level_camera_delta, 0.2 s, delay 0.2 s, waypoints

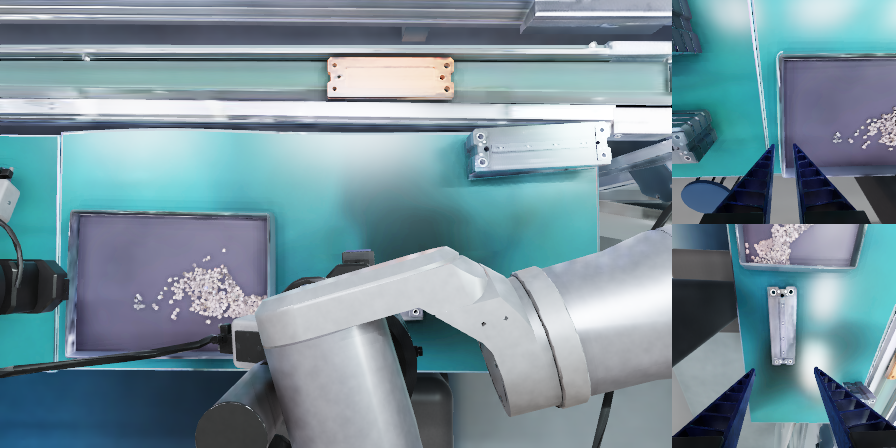R 19 563 -71, 0 100 0, -5 0 100, 69. L -350 640 -46, 0 100 0, 100 0 -1, 23. Camera 704, -1 100 4, 100 1 0

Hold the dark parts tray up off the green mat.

R500500500500500501501 L498453500500500501501
